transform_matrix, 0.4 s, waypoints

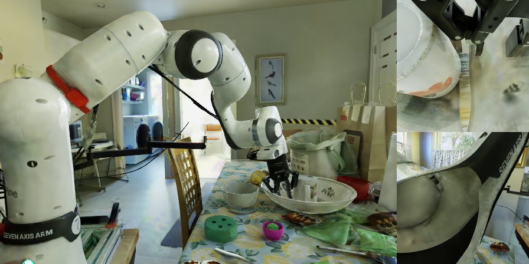R 642 393 42, 20 0 -98, -98 0 -20, 30. Camera 269 -479 375, 7 99 -9, 100 -7 -3
matrix: 0.000 -0.979 0.203 0.642 -1.000 -0.001 -0.003 0.393 0.003 -0.203 -0.979 0.042; gripper: 0.030

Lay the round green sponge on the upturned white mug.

matrix: 0.000 -0.979 0.204 0.641 -1.000 0.000 -0.003 0.391 0.003 -0.204 -0.979 0.043; gripper: 0.029
